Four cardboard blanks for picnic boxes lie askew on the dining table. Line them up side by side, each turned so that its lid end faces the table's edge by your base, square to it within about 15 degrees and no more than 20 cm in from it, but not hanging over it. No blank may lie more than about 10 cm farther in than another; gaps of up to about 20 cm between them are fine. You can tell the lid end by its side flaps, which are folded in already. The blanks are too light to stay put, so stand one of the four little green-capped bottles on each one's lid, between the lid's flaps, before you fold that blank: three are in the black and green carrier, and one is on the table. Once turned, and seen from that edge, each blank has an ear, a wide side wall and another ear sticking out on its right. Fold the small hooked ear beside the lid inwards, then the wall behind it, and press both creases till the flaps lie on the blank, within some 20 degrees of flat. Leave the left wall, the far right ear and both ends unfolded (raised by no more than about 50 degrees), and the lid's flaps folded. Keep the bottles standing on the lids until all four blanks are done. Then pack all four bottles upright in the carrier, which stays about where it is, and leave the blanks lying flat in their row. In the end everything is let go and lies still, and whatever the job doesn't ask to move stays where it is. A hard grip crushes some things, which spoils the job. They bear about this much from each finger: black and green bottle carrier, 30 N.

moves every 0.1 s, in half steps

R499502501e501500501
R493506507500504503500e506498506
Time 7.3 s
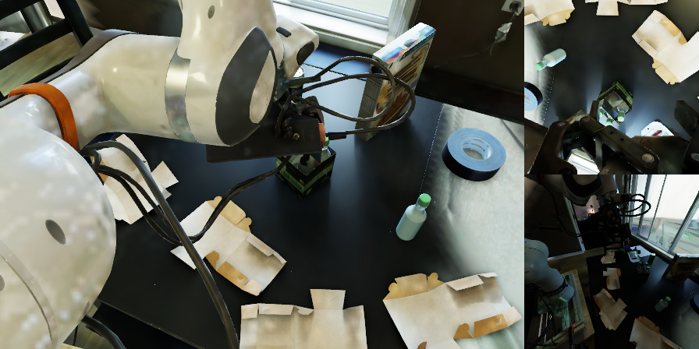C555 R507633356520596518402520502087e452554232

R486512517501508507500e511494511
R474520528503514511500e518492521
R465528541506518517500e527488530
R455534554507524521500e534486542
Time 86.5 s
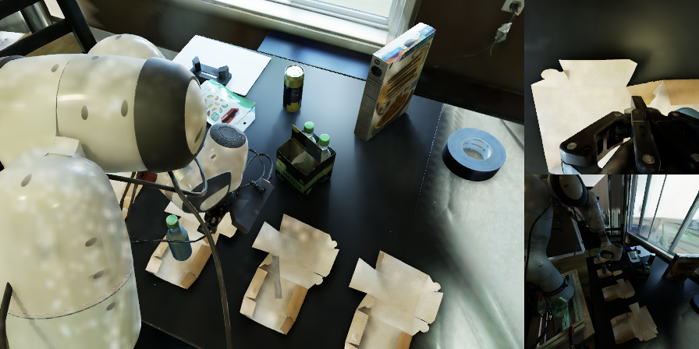C555 R470732375482598497460490409000e460573317

R508408514496504501500
R496448490494504503500
R493482473492504500500
R494500466490502499500
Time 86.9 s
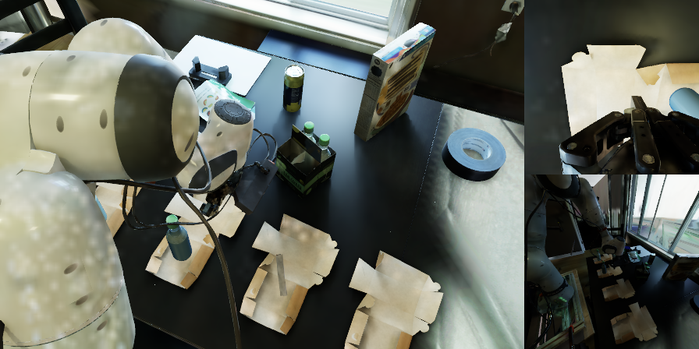C555 R470723378481598499459491409000e459568312

R496504467490502499500
R499500476492502500500
R499496487
R500492497
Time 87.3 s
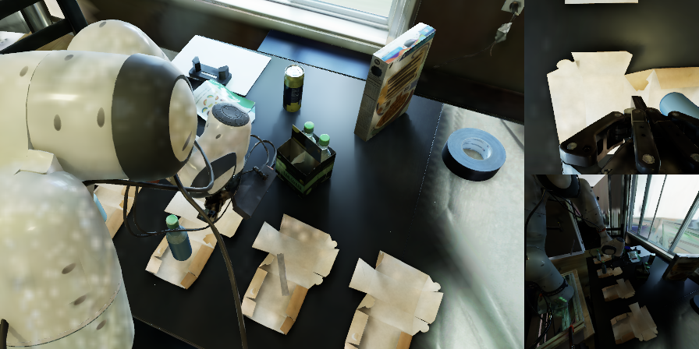C555 R470724375481598495459487410000e459568312

R501492501
R500494503
R499496501
hold
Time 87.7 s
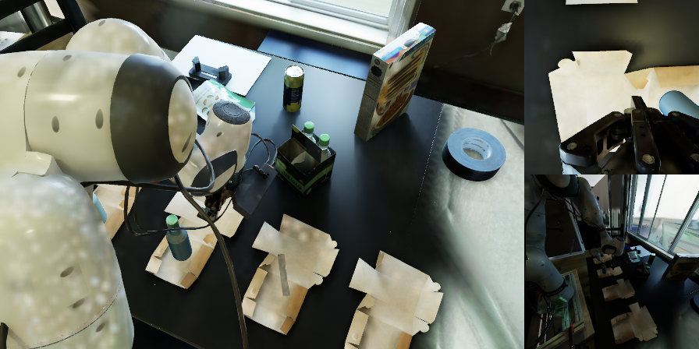C555 R470723375481598495459487410000e459567311

hold
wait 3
R564510496
R626520490503496500500
R651540496
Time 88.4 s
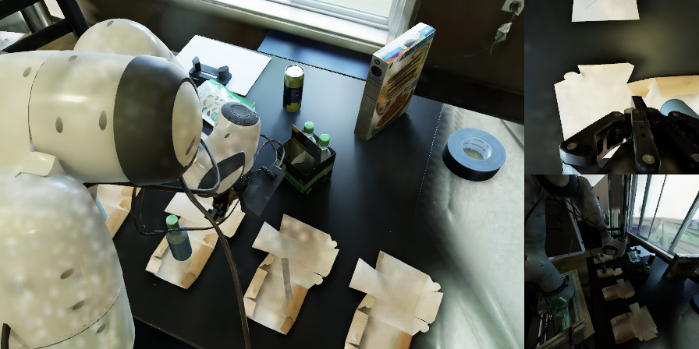C555 R478723374482598496458488410000e461568311

R651562505
R598580516
R544592524499494501500
R503584528499494501500
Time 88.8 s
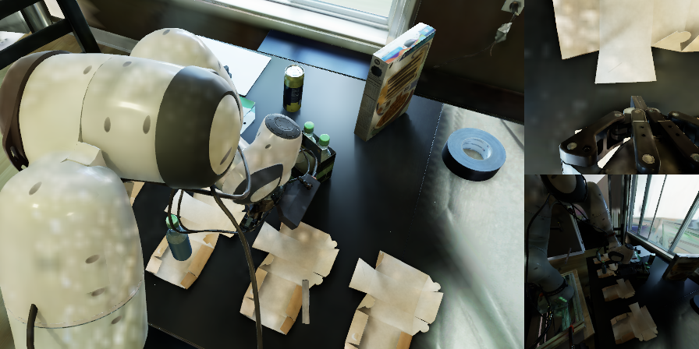C555 R493730372482598495458487410000e469572316

R484574530500494503500
R484556532
R489542531
R491530531506500500500
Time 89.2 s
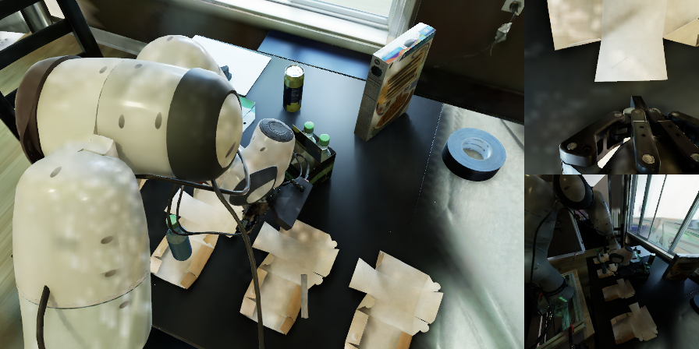C555 R490736373481598492460485409000e469577320

R489524531507500499500
R487522530507502499500
R484522530507502499500
R482522530506502500500
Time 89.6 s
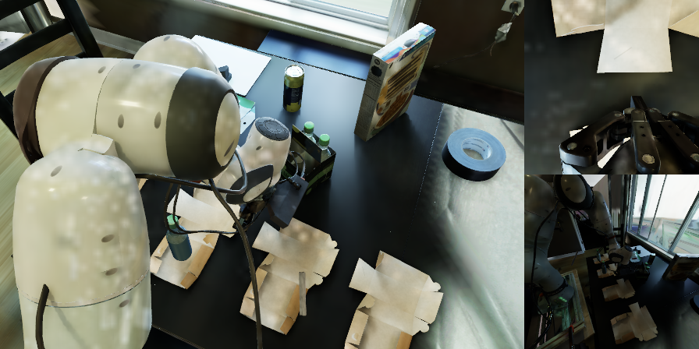C555 R488736375481598493461486409000e468577320

R479522530
R477520531504504499500
R474518531504504499500
R473504532504504499500
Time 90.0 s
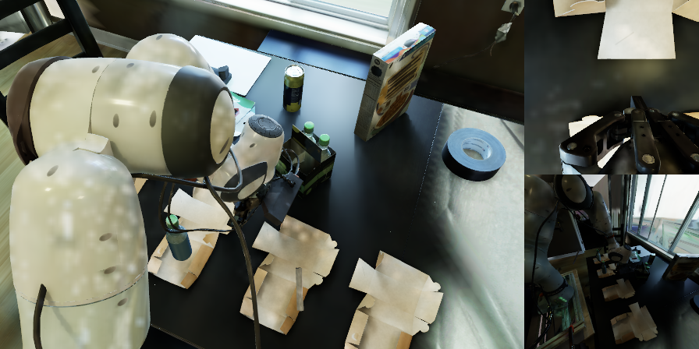C555 R484735376481598493462486409000e466577320

R473488532504504499500
R469478534504504499500
R465470532
R455482534
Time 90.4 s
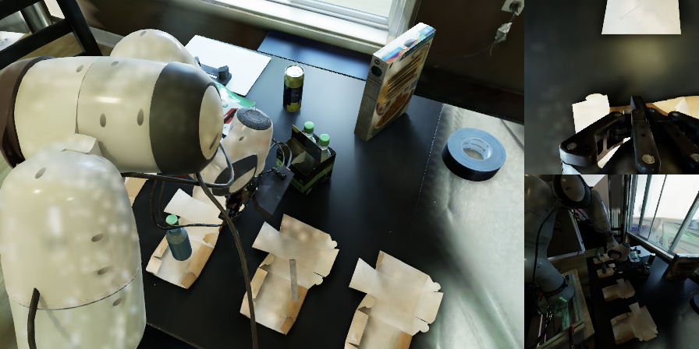C555 R479733380481598494461487409000e463576320

R446496531
R448520527
R450542527
R469550523
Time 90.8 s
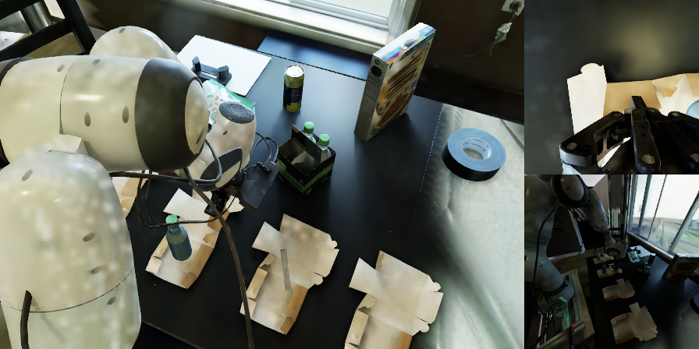C555 R471732383481598494461487409000e460576320

R487558521
R500554520
R504548521504504499500
R503538523506504500500
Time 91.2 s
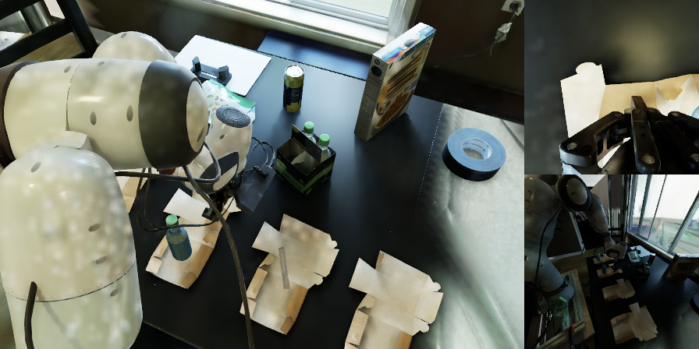C555 R470736382482598492462486409000e460578322

R503530523506504500500
R503486523506504503500
R506444520506504503500
R508404517504504501500
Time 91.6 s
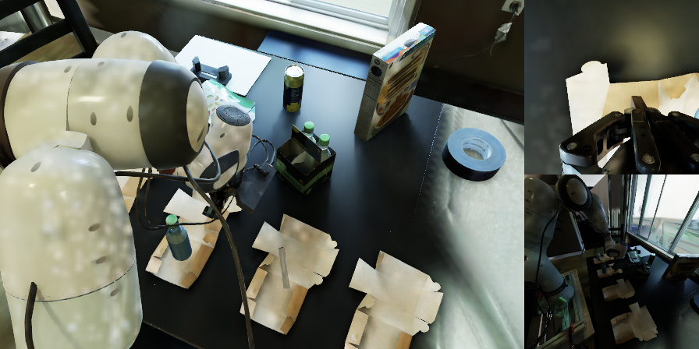C555 R471734384482598494461487409000e460577321

R508374509
R503398500
R496436490
R494474486
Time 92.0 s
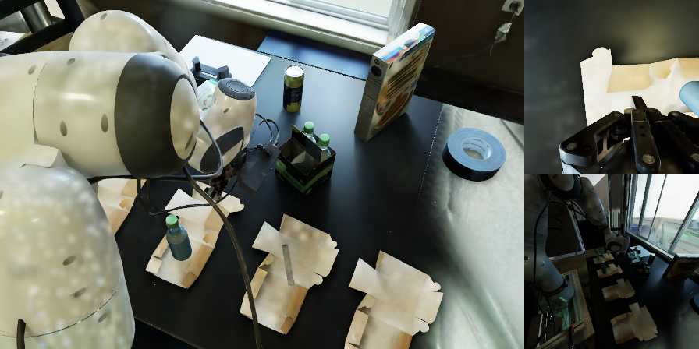C555 R472719386481598496460488409000e459569314

R497502486
R499510490
R501510496
R501508501
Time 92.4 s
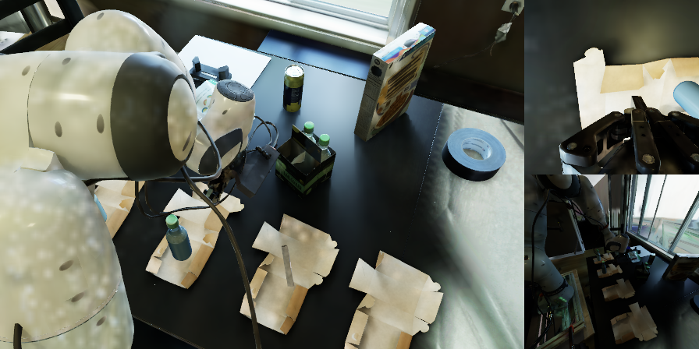C555 R471719384481598495460487409000e459568312

R504506504
R503506506
R503506506
R503506506
R503504506
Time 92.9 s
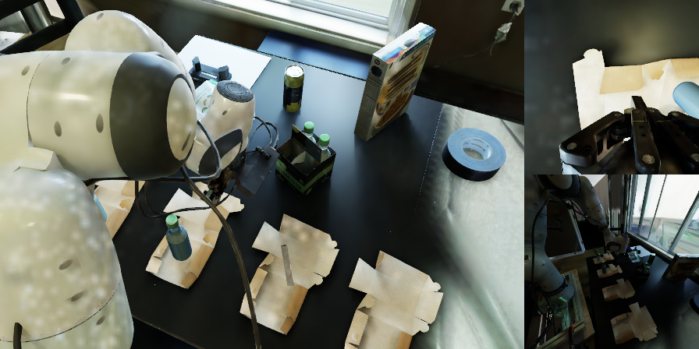C555 R471720384481598494460487409000e459569313

R501504507
R503502508
R501500507
R503500506
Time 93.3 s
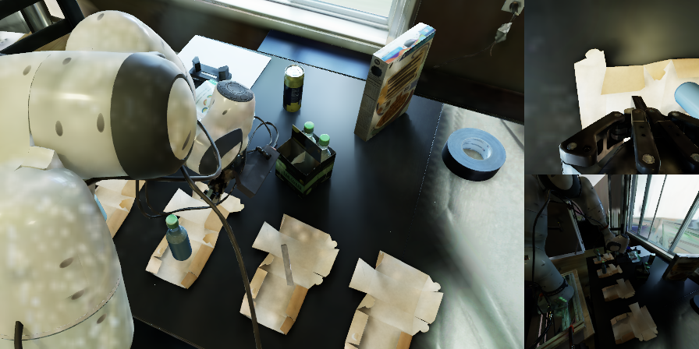C555 R471720384481598494460487409000e459569313

hold
hold
hold
hold
R516462510501496499514
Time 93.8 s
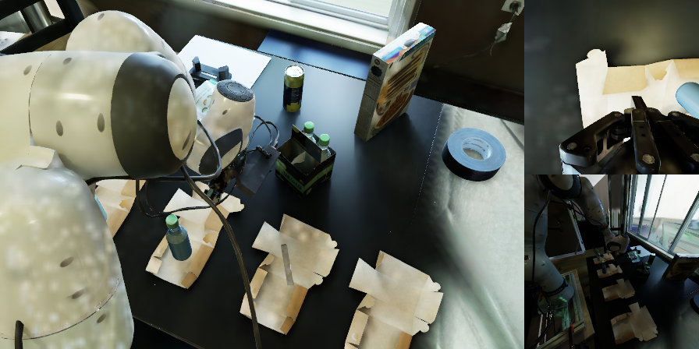C555 R472720385482598495460488409001e459569313

R531424523503492497505
R549370538506484497518
R556326543506480500510
R566314547506474500528
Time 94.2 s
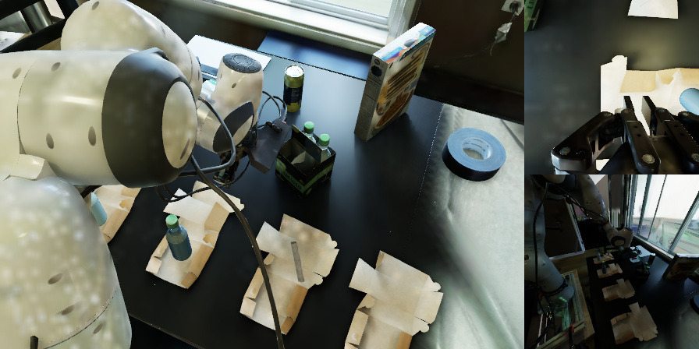C555 R481706392487599497467492406020e460566309

R571320545506470500518
R592374558504460499522
R612428572504450496515
R636478588503440494505
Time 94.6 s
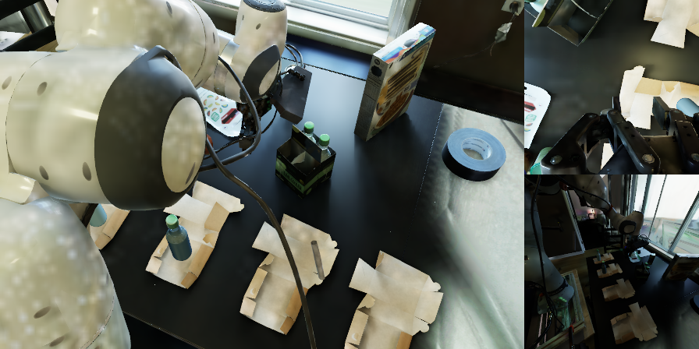C555 R495685403491600500484499401043e464563305

R650510602503432492500
R654528612500428492500
R652534619500426492500
R631544612499430493500
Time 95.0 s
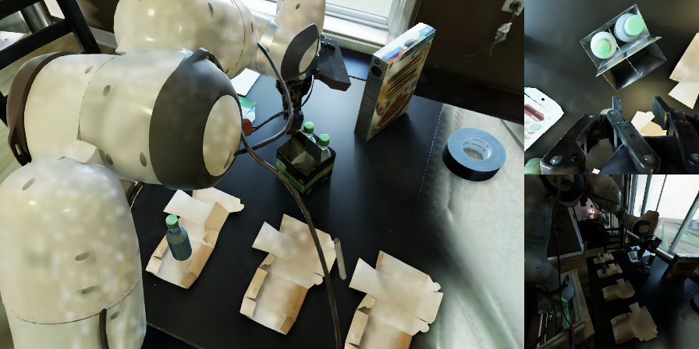C555 R516685415498600501512501401043e469572315

R616550602499434496500
R569540569497448500500
R532526541497462503500
R507510521497476506500
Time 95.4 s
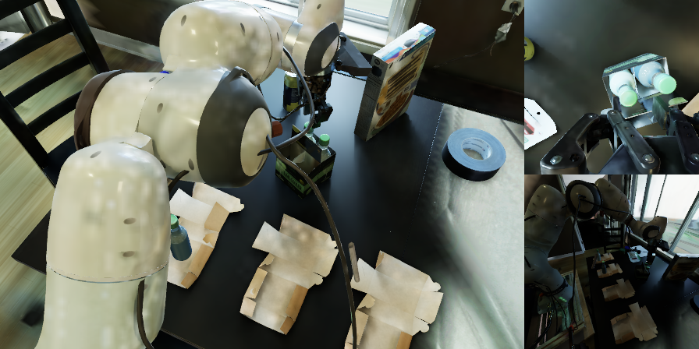C555 R530693426503600501536499407043e476586325

R494496508499484507500
R493490504499488507500
R496490499497490508500
R496492496497492508500
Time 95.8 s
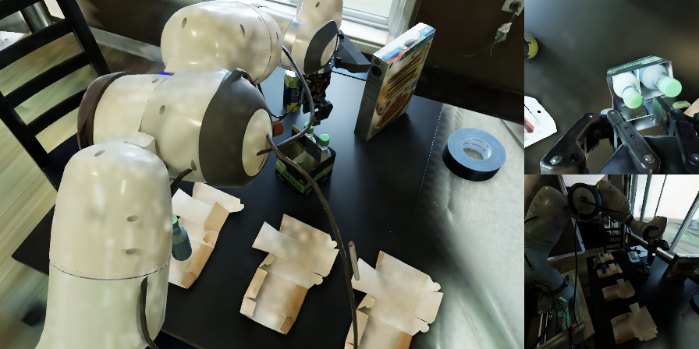C555 R530693428503600500540499408043e477588326

R496494496497492508500
R497496497499494507500
R499498499500496506500
hold
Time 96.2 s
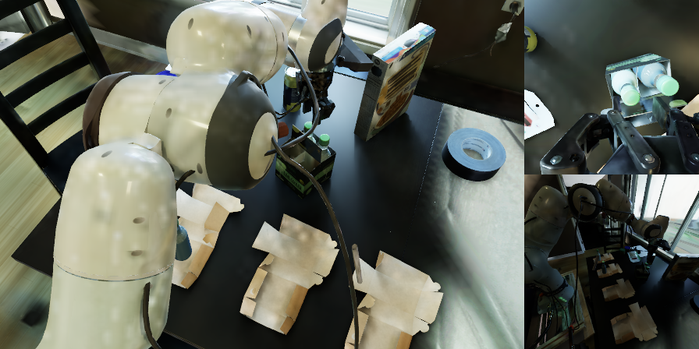C555 R530692427501600500543499410043e478588326

R496502501
R494502503
R494502503
hold
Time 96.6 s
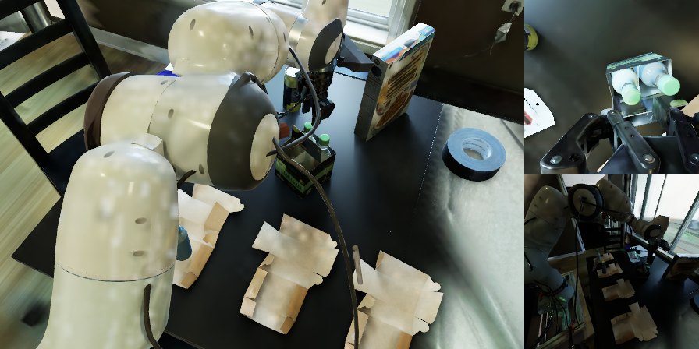C555 R530692427500600500544500410043e478588326

hold
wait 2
R500528503503506500500
R501556507504510499500
R503572506504508499500
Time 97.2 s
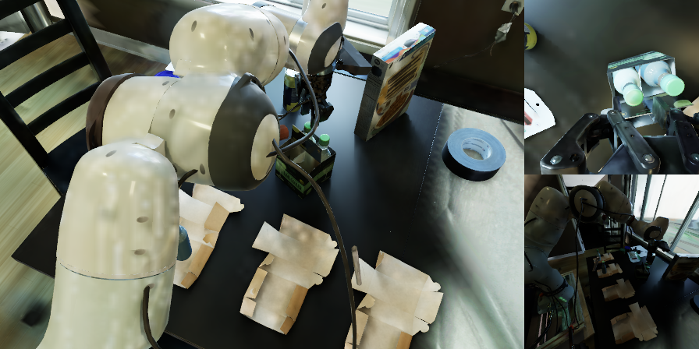C555 R529695427499600500543500410043e479589327

R506578506503508497500
R504560504503506497500
R504538507504506496500
R503516508506506497500
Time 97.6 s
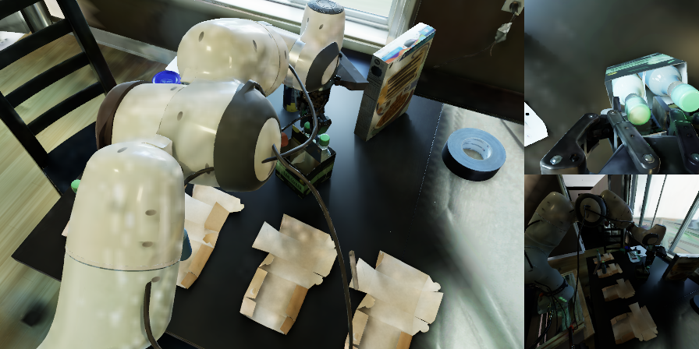C555 R530705427499600499542499409043e479593329

R503500508506506497500
R501494507504506499460
R500494506503506497460
R499494501501506499460
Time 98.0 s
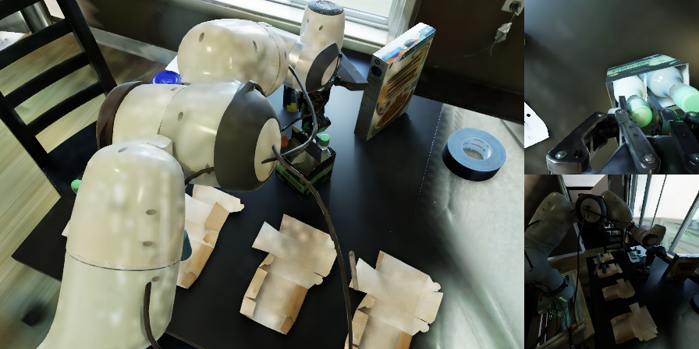C555 R530705427499600500542500409029e479594329

R499496499501506499470
R497484494500506500474
R496472493500506500474
R496446493499506499474
R496422493
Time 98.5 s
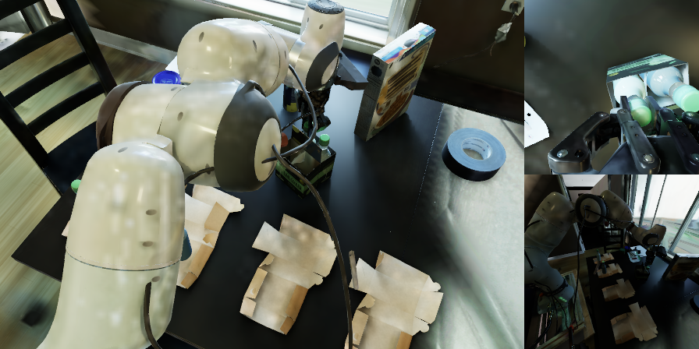C555 R529704428499600499542500409026e479593329

R497394492
R499378490
R499370487
R499370484497506497490
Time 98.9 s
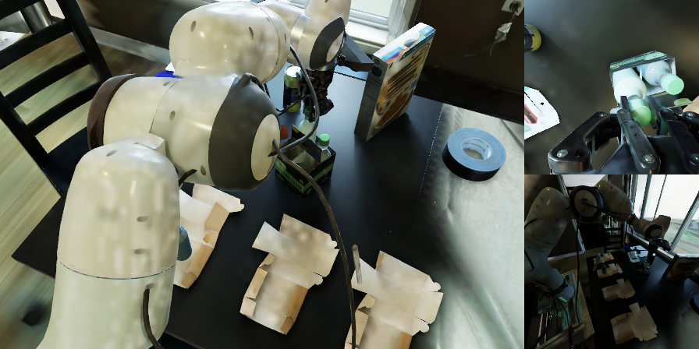C555 R529692429498600500542501409026e479589327

R499372484497504497490
R500374483497504494490
R501378484497504494490
R503382486496506493490
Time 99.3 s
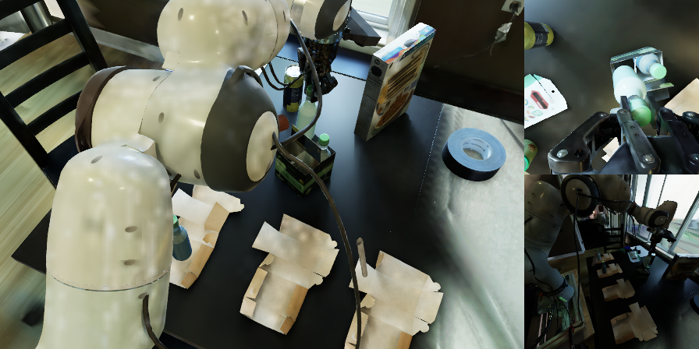C555 R529675428496600500542502409026e478584323

R520392475497506492490
R537402466497506492490
R533420425499514493490
R523432390499520493490
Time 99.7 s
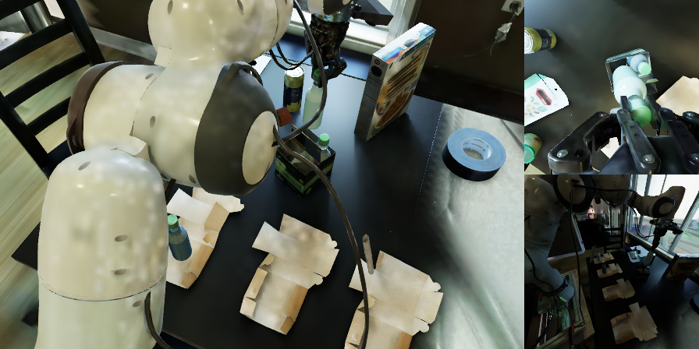C555 R532661425498600501540502408026e477578319

R490456343497532494490
R459476309499542496490
R435492293500548494490
R420500283501550496490
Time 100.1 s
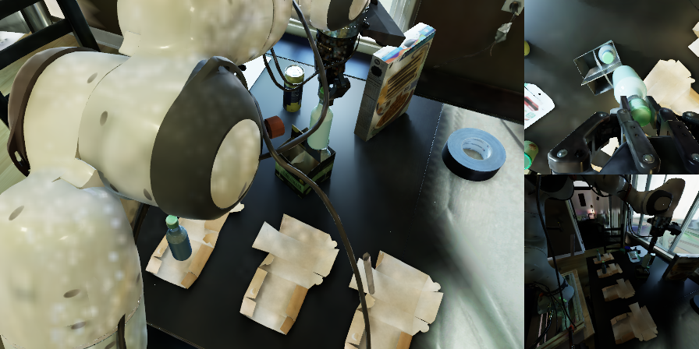C555 R532657404499600498522499402026e474565304

R416524285503548497490
R417544292506548497490
R421570302506546497490
R425588312506544494490
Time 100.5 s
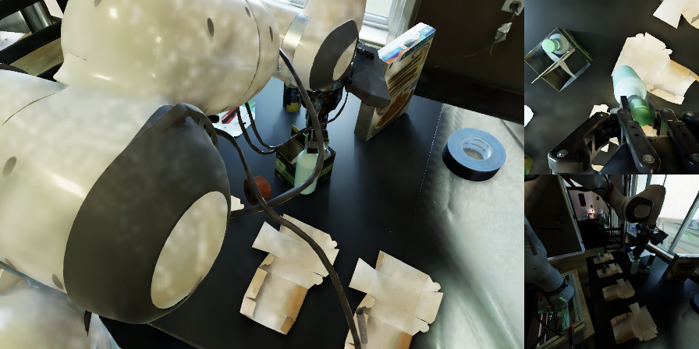C555 R524663381498600497501497400026e469554286

R425596320506542494490
R427596327507542496490
R428592332508542494490
R434588334508542494490
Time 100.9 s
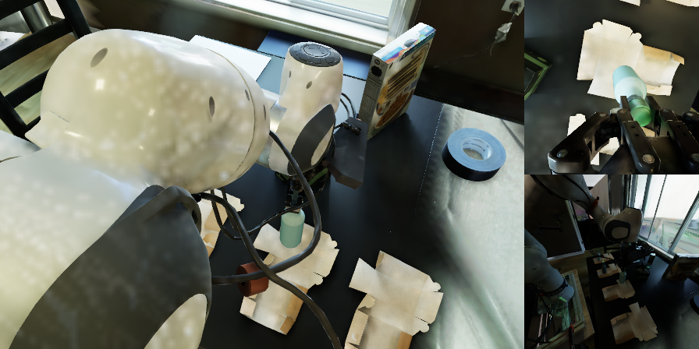C555 R516679357498600496480495402026e468550272

R441582347510538496490
R447576361510536496490
R458548404510528496490e495498418
R468524439510520496490e497500432
